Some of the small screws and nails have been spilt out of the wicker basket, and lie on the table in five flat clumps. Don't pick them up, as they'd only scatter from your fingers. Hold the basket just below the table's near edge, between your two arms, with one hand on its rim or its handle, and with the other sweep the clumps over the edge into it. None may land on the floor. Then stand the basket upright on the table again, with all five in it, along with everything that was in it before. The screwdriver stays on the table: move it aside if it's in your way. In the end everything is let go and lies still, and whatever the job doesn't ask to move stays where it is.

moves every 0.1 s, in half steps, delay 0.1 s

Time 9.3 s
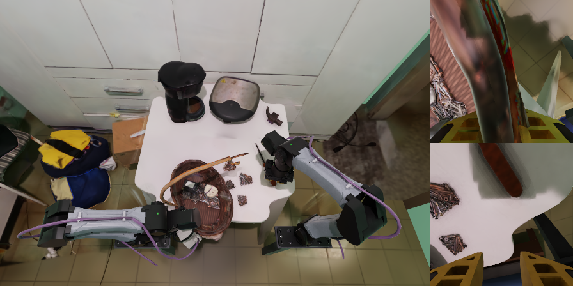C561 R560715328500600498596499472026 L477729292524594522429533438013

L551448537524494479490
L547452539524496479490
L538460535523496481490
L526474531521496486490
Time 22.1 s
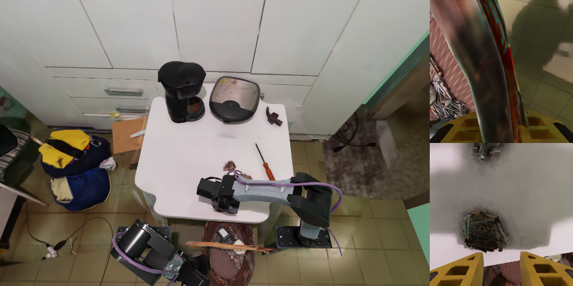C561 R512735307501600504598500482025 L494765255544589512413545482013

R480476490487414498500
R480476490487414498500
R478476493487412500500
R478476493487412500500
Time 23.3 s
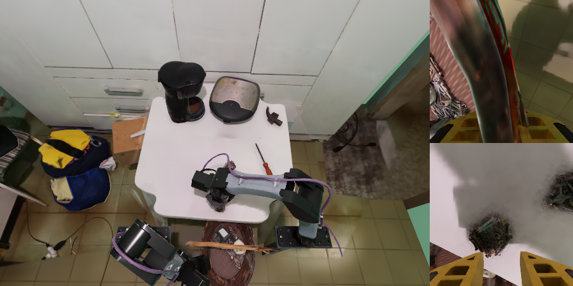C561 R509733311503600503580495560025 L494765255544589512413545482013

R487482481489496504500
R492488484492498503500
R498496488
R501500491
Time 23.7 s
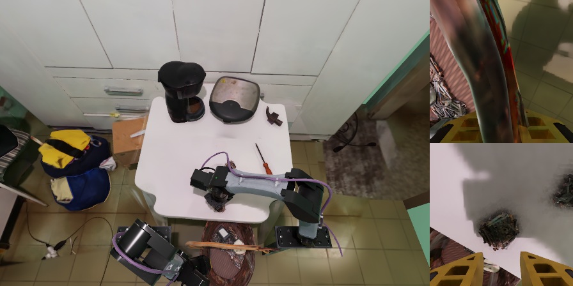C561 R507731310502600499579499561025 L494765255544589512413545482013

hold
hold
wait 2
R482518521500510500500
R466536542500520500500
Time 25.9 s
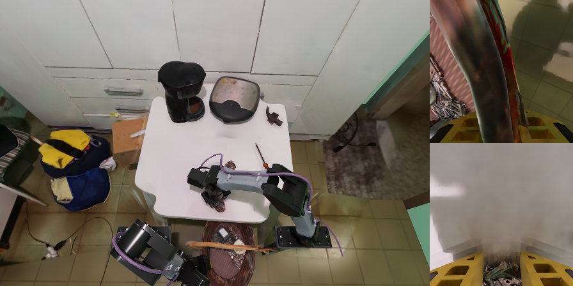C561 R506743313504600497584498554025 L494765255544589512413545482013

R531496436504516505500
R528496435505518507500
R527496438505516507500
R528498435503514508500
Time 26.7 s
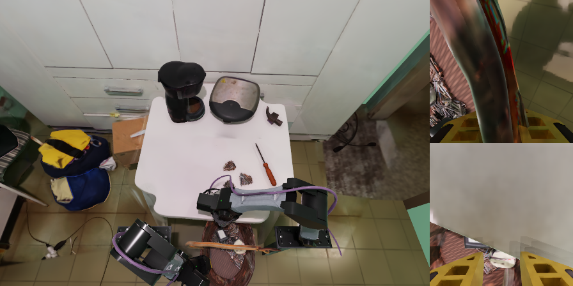C561 R514740296504600498588498548025 L494765255544589512413545482013

R507442599502522506500
R514450631501534504500
R518460642501544502500
R519474640500548500500
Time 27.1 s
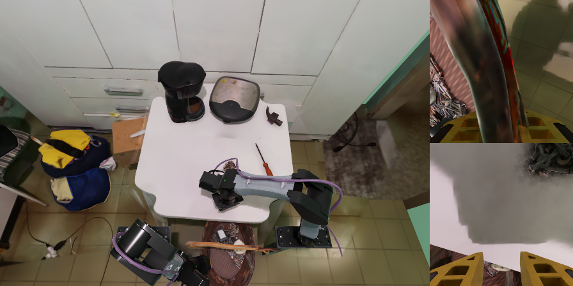C561 R514732315499600499595501530025 L494765255544589512413545482013

R520492612499540496500
R520500586498534494500
R516500545498522494500
R509500520499514496500
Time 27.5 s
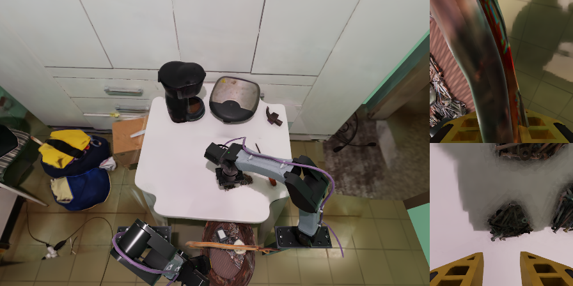C561 R516731332499600499599501512025 L494765255544589512413545482013

R508500504499508496500
R505502502499506496500
hold
R501502504
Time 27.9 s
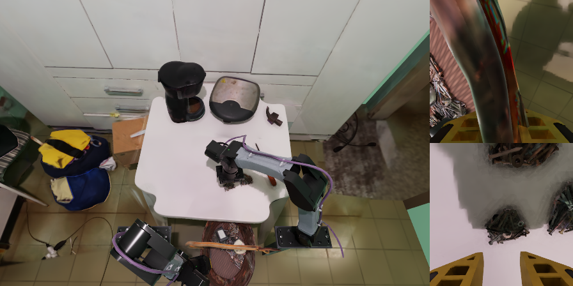C561 R517731332500600498599500511025 L494765255544589512413545482013

hold
hold
hold
hold
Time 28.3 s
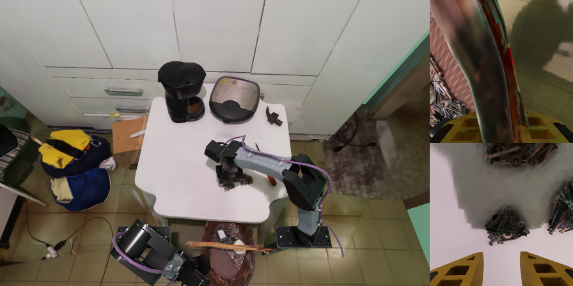C561 R517731332500600497600500509025 L494765255544589512413545482013

hold
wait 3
R503518527500502500500
R505538551500506500500
R505550562
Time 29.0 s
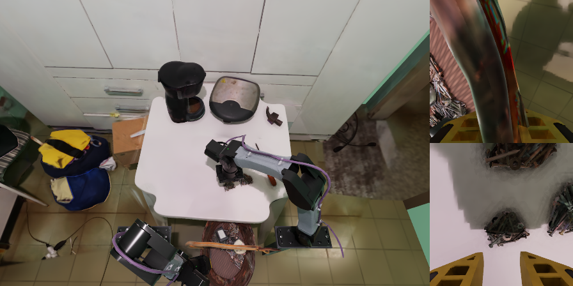C561 R517732334501600497600499507025 L494765255544589512413545482013

R495550559
R484538544506494506500
R478528533507490508500
R480520522507490508500
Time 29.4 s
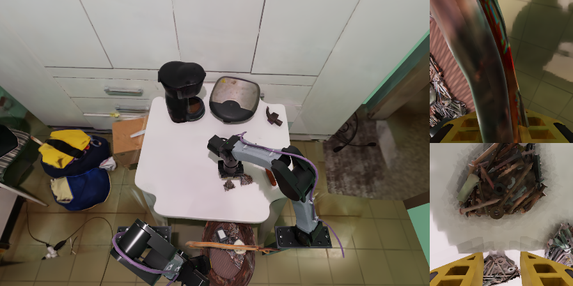C561 R519740340504600494600496503025 L494765255544589512413545482013

R483516519507492508500
R486512513507494508500
R489512510506494506500
R492510503506494504500
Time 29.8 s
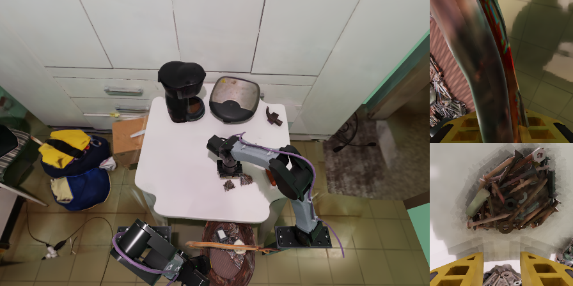C561 R518742342502600496600498504025 L494765255544589512413545482013

R496510495503494503500
R497508486503494503500
R498506477503494501500
R498498469503496503500
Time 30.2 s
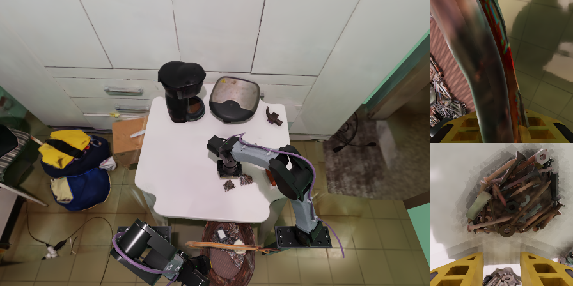C561 R518743342502600496600498504025 L494765255544589512413545482013

R497492456503496503500
R498494435
R498494422
R497496414504498505500
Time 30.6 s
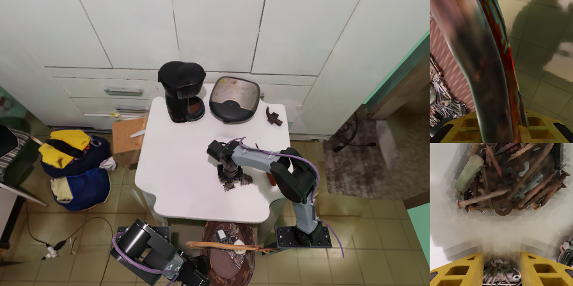C561 R519743335503600496600497505025 L495765255544589512413545482013

R498496410504500505500
R498496410503502508500
R498498410503502508500
R496498410503502508500
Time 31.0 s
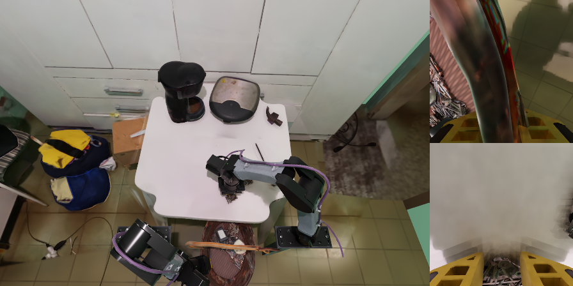C561 R520743321504600497600496506025 L495765255544589512413545482013

R495498408501502508500
R497498406501502508500
R499498407500502506500
R500498404498502507500
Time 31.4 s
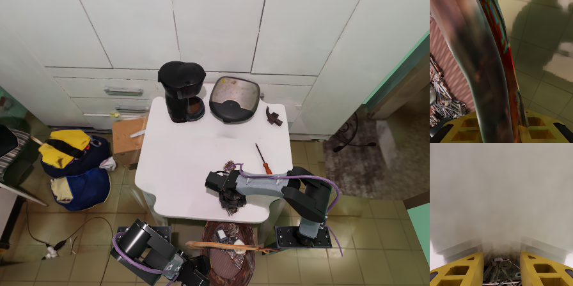C561 R521743310504600499600496507025 L495765255544589512413545482013

R500500404498502507500
R500480428496504508500
R500460451496504508500
R514444510496506508500
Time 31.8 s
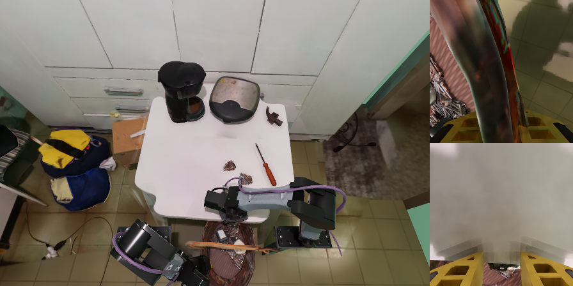C561 R520742297504600499600496508025 L494765255544589512413545482013

R529430551498506507500
R543438604498520507500
R554452631499530504500
R562468641499538503500
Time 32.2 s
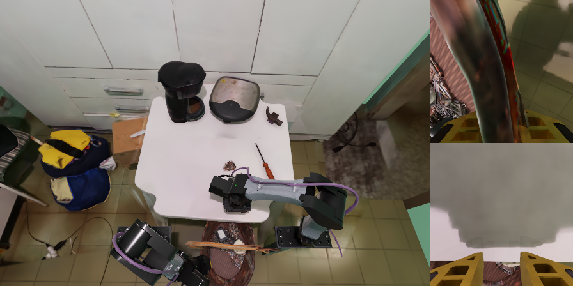C561 R526734312501600499600499491025 L494765255544589512413545482013

R562476640498538501500
R550484618498532501500
R541494594496524499500
R524498545496510499500
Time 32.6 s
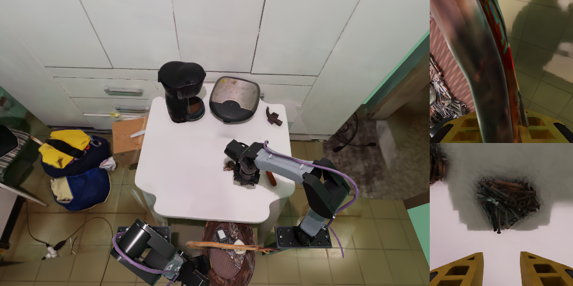C561 R535731336500600500594500465025 L494765255544589512413545482013

R509498514
R502498493496494501500
R497498491498492501500
R495498491498492501500
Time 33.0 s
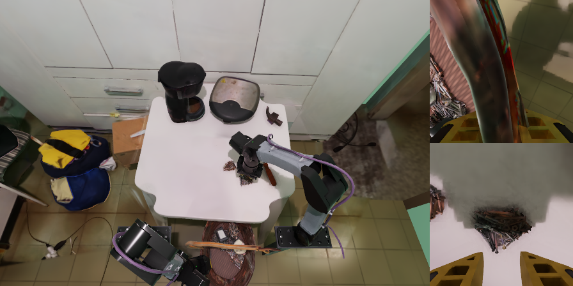C561 R537731339501600499593499462025 L494765255544589512413545482013

R495498491499492503500
R495498493499494503500
R495498493
R495498493
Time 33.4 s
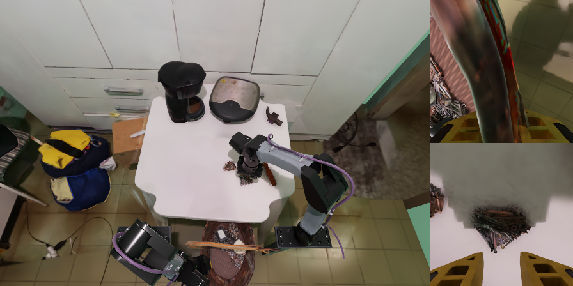C561 R537731338501600499593499464025 L494765255544589512413545482013

R496498495
R499498496
hold
hold
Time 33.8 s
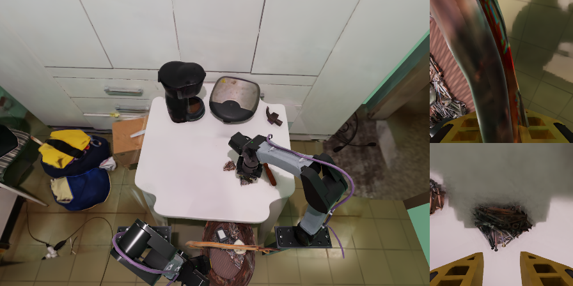C561 R536731338500600498594499465025 L494765255544589512413545482013

hold
R511516532
R522536564
R524548574
R519556578
R504546560505496502500
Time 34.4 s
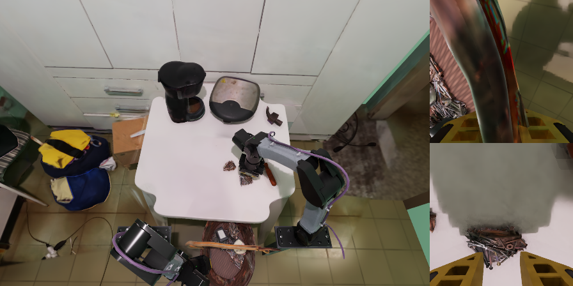C561 R541737344502600494593497464025 L494765255544589512413545482013

R494536549508496504500
R491530541508498504500
R493526534508500504500
R495522529508502504500
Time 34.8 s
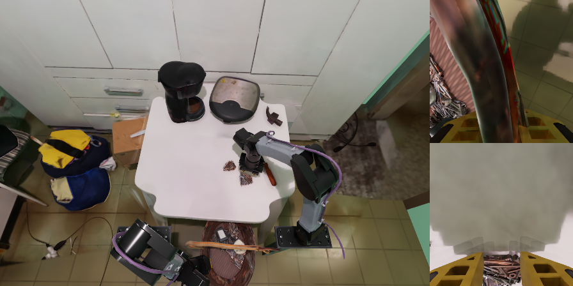C561 R541741346501600495594497467025 L494765255544589512413545482013

R496520525505502502500
R498518518
R500518511
R497514503
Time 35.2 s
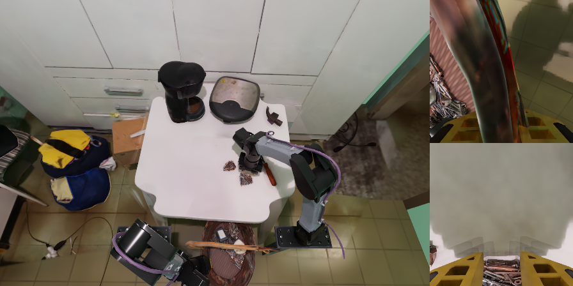C561 R540741347500600497594499467025 L494765255544589512413545482013

R494514496
R492512482
R486508471
R477504459505502502500
R473498452508504504500
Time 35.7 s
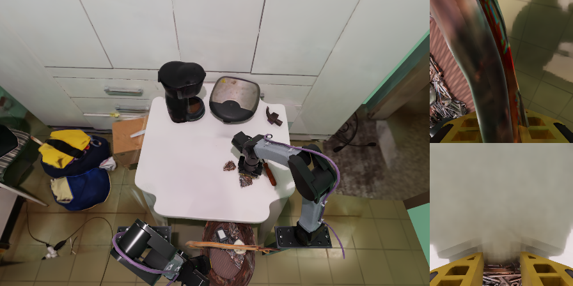C561 R539743342502600495595497469025 L495765255544589512413545482013

R471498440508504504500
R467498435508506504500
R464498434508508506500
R464500432508510506500
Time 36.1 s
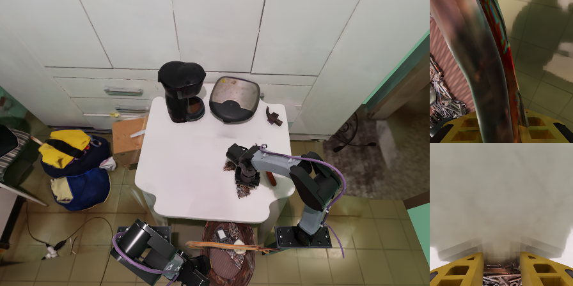C561 R536743330503600495596496473025 L495765255544589512413545482013

R464500434506512506500
R465500432506512506500
R464498432506514506500
R465498430506516506500
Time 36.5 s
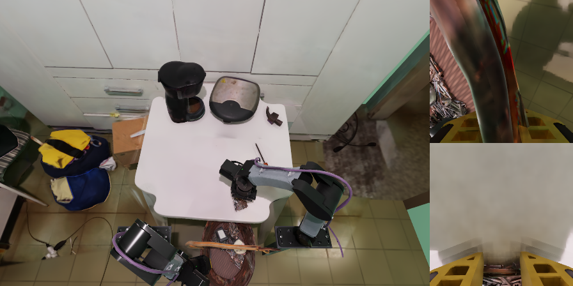C561 R531743315503600496597496474025 L495765255544589512413545482013

R463498430504516505500
R464500428504518505500
R464500428504518505500
R465500425504520505500
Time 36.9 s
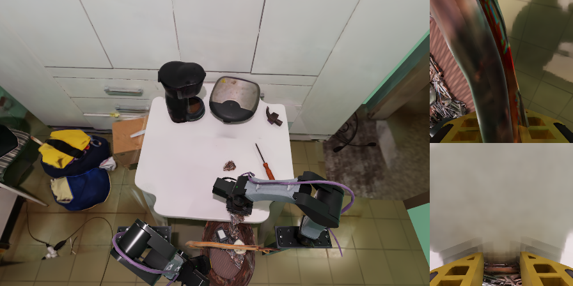C561 R526743303503600497596496474025 L495765255544589512413545482013

R472480450504518505500
R481462477502518506500
R487444536502516506500
R488432581502510506500
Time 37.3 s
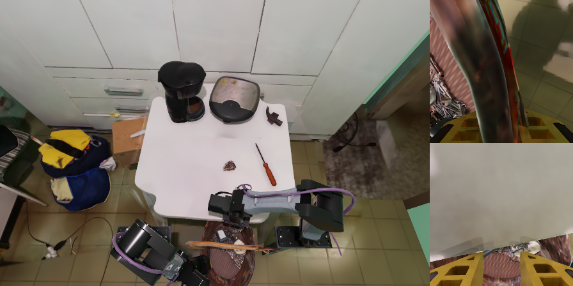C561 R523741294502600497596497471025 L494765255544589512413545482013

R492444630503498501500
R498462653501480497500
R503484666500464494500
R506502668499456490500
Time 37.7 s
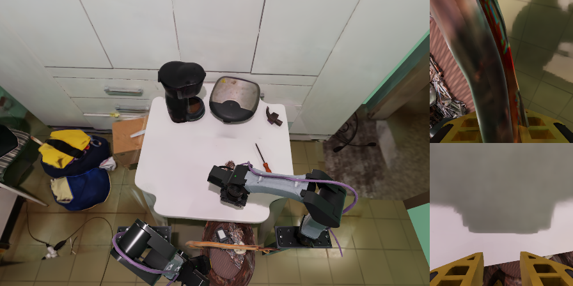C561 R519731319496600500595503470025 L494765255544589512413545482013

R508504667499450490500
R504500668497448492500
R506500644498452494500
R510506619497458492500
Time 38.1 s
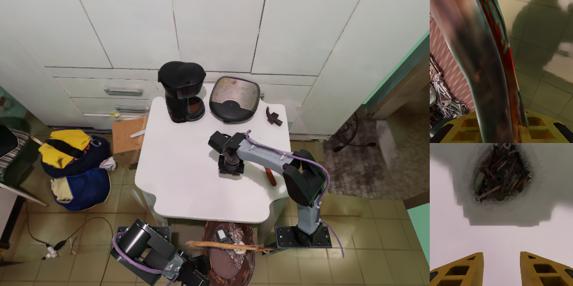C561 R517729348496600500599504489025 L494765255544589512413545482013

R515510562495470491500
R513514525495480491500
R514514504495490491500
R510514505495496493500
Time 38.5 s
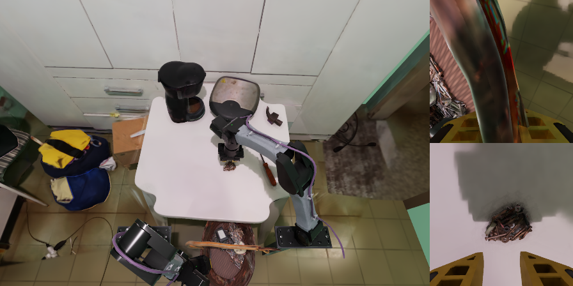C561 R518729355498600499600502500025 L494765255544589512413545482013

R507514508
R503514509
R503514508
R504508505
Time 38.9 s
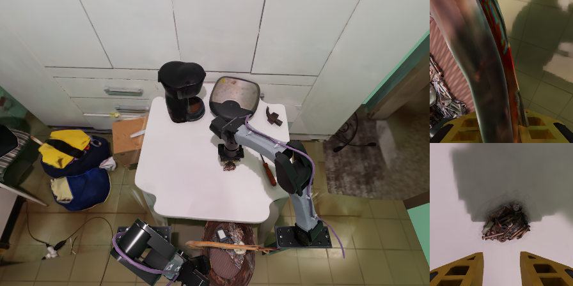C561 R518731354500600497600500502025 L494765255544589512413545482013

R504502505
R502498506
R502498506
R504500505
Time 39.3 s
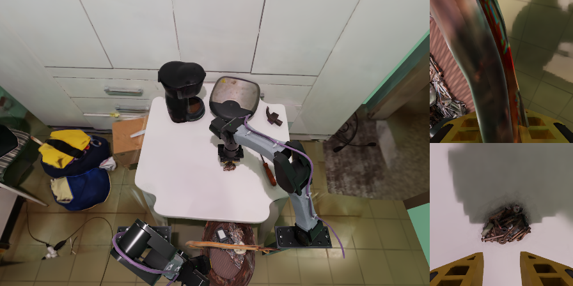C561 R518731355500600497600500502025 L494765255544589512413545482013

R505502502
R505502502
R503502501
hold
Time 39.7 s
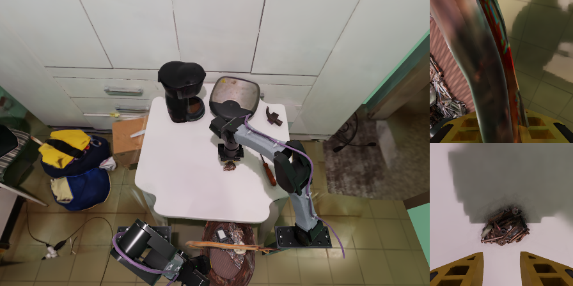C561 R519730355500600498600500502025 L494765255544589512413545482013

hold
hold
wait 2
R504518528
R505538557500502500500
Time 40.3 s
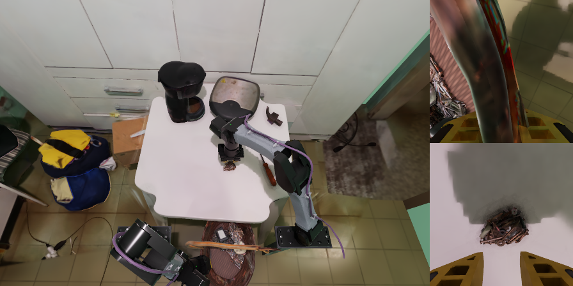C561 R519731356500600497600500502025 L494765255544589512413545482013

R505550568
R504552560
R496538537
R488524527506496504500
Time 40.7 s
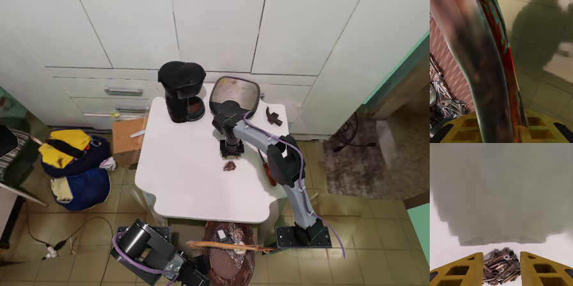C561 R521739364503600495600497499025 L494765255544589512413545482013

R484516520506496506500
R486514520509498507500
R487512517506498506500
R488512513506498506500
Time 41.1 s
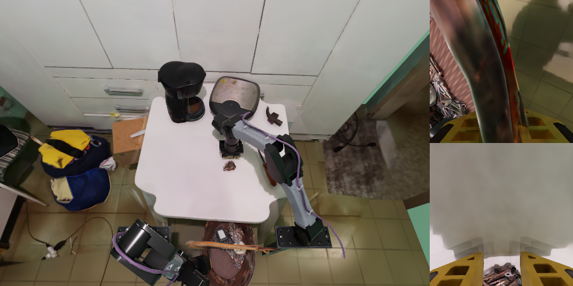C561 R521742365502600495600498500025 L494765255544589512413545482013

R491510505504498505500
R492508501504498505500
R494508489
R493504481
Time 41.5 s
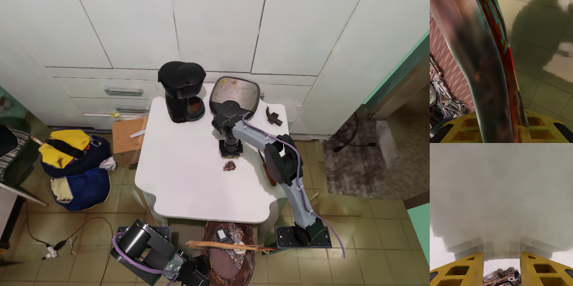C561 R520743366502600496600498500025 L494765255544589512413545482013

R492492471
R496488459
R495488436
R490490423
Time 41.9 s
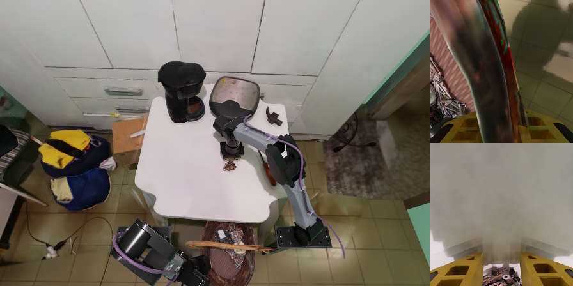C561 R522743363502600496600499500025 L495765255544589512413545482013

R487490414
R485492410504502505500
R483492409505504507500
R483494409505504507500
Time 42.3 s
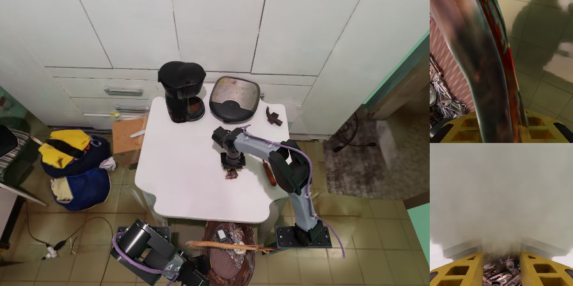C561 R522743348504600495600496502025 L495765255544589512413545482013

R483494409505504509500
R485494408505506509500
R487496407503506509500
R486496405503506509500
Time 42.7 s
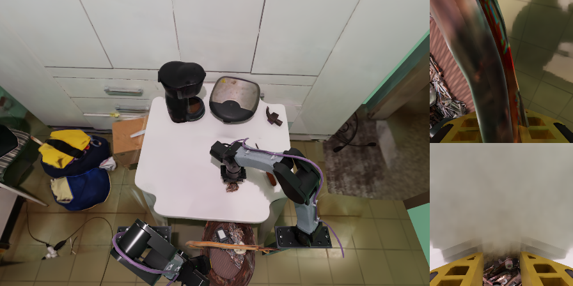C561 R522743335504600497600496503025 L495765255544589512413545482013

R486496405501506508500
R487496403501506508500
R488498400499506509500
R490498400499506509500
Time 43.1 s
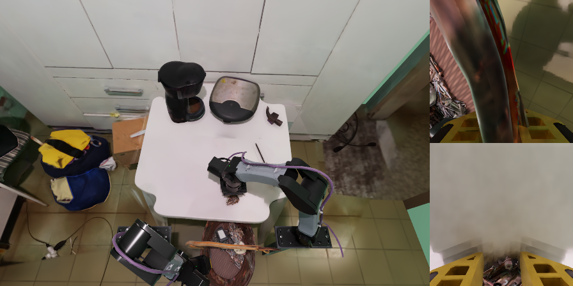C561 R522743320505600500600495503025 L495765255544589512413545482013

R490498398497508510500
R492498399497508510500
R493498396497508510500
R493498396495508510500
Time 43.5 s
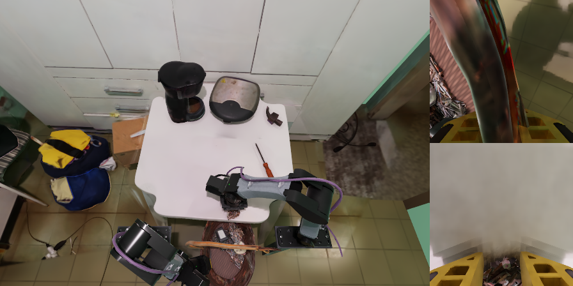C561 R522743307505600501600495504025 L495765255544589512413545482013

R494480422495508510500
R494460447494510508500
R523442498494510508500
R549426538496506506500
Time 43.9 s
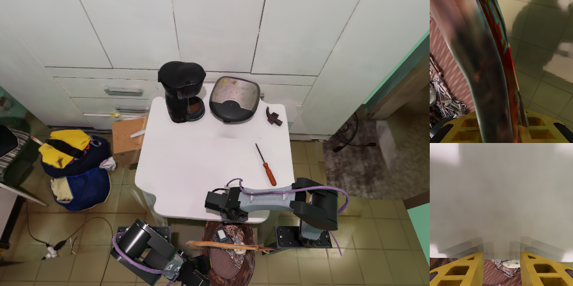C561 R522741297504600500600496503025 L494765255544589512413545482013

R591422566498502507500
R624428577499496504500
R650440571500488500500
R658450565501480497500
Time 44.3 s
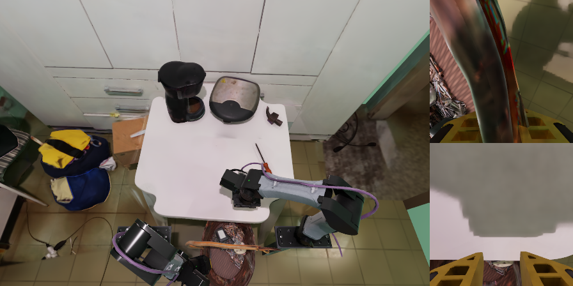C561 R534730311499600502600501495025 L494765255544589512413545482013

R653456561503476497500
R648458560503474497500
R641458557503472497500
R635458559505470496500
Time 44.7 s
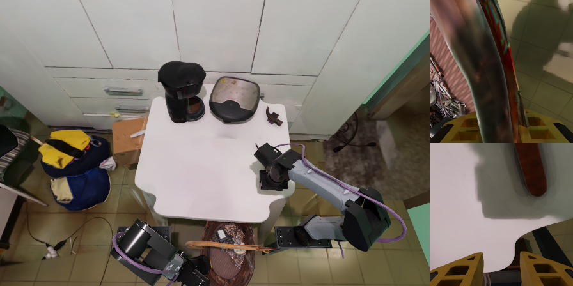C561 R562722326500600503600500494025 L494765255544589512413545482013

R611456557506470500500
R589454556511470502500
R547468532509472501500
R515484512505476502500
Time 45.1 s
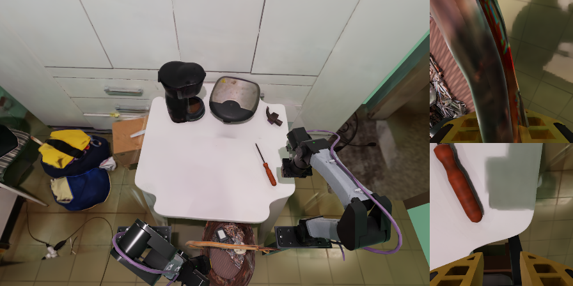C561 R579717334500600505600500498025 L494765255544589512413545482013

R494494500501482504500
R492494501501488504500
R491494503503492503500
R489494504504494505500
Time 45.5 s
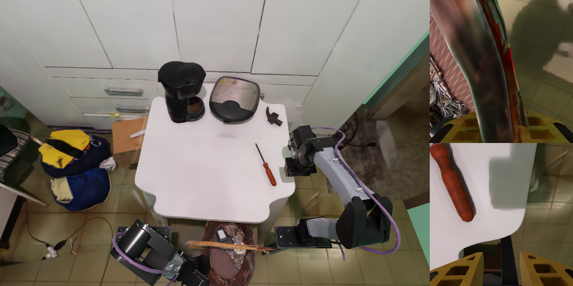C561 R581716335501600505600499505025 L494765255544589512413545482013

R491492505504496505500
R493492505504498505500
R493494505
R494496502
